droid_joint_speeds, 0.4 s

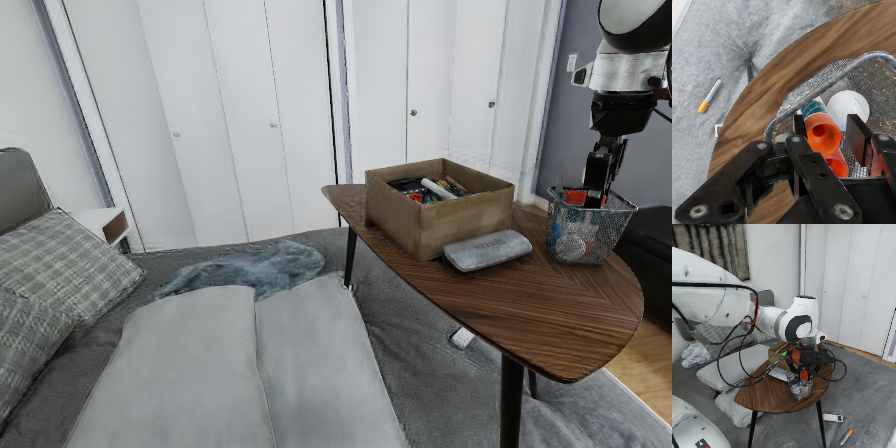R joints 0 -21 -13 -142 -6 123 -33, 421 -94 101, -1 0 -100, -45 90 0, 36. Camera 34 463 335, 87 -25 -42, -31 -95 -6

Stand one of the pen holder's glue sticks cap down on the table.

[0.00, 0.00, 0.00, 0.00, 0.00, 0.00, 0.00, 1.00]
